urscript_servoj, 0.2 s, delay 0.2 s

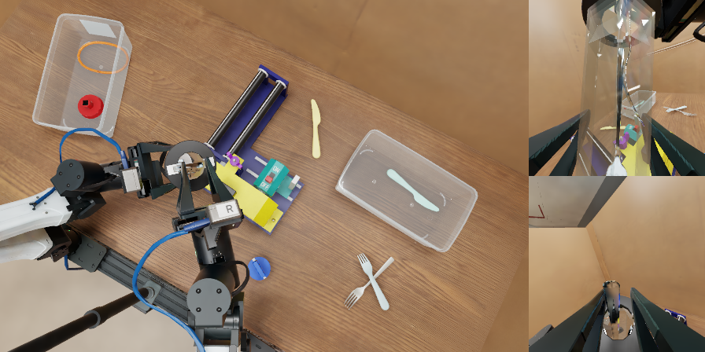R joints 30 57 49 23 -12 20, 305 -42 439, 73 64 22, 68 -68 -29, 33. L joints -25 72 25 62 28 12, 307 21 293, 59 -79 18, -74 -61 -27, 65. Camera 271 -180 959, 14 8 -99, 49 -87 0
servoj([0.5304, 0.9911, 0.8496, 0.3978, -0.2071, 0.3547]) # right
rq_move(165) # right
servoj([-0.4294, 1.2613, 0.4433, 1.0845, 0.4928, 0.2010]) # left
rq_move(78) # left

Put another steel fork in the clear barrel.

servoj([0.5387, 0.9778, 0.8634, 0.4082, -0.1698, 0.3352]) # right
rq_move(161) # right
rq_move(189) # left
